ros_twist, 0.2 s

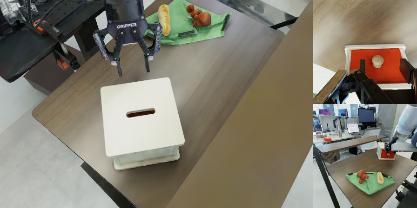R 568 -66 93, 39 -31 -87, 62 79 0, 58. Camera 816 -264 542, -30 33 -89, 74 67 0

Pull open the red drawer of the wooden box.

twist: {linear: {x: 0.043, y: -0.036, z: -0.073}, angular: {x: 0.01, y: 0.00, z: 0.00}}
gripper: {position: 0.042}
